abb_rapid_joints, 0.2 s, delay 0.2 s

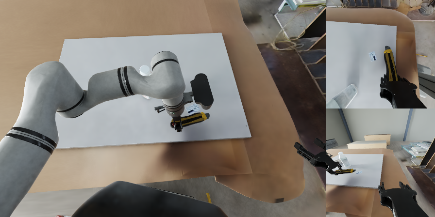R joints -9 95 -38 -95 -96 -92 128, 335 -418 202, 76 33 -56, 38 -92 -2, 63. L joints -81 -97 124 69 105 87 -176, 354 -4 128, 7 -14 -99, -95 -32 -2, 43. Camera 132 7 721, 41 9 -91, 21 -98 0
T_ROB_R: MoveAbsJ [-8.5,95.1,-37.6,-94.9,-96.3,-91.6,128.3], vmax, fine, tool0;
T_ROB_R: g_MoveTo 62.8;
T_ROB_L: MoveAbsJ [-81.5,-97.2,124.0,69.4,104.9,87.4,-175.8], vmax, fine, tool0;
T_ROB_L: g_MoveTo 43.4;

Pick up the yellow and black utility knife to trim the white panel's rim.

T_ROB_L: MoveAbsJ [-88.8,-99.0,121.8,59.1,102.0,87.7,-173.4], vmax, fine, tool0;
T_ROB_L: g_MoveTo 0.0;
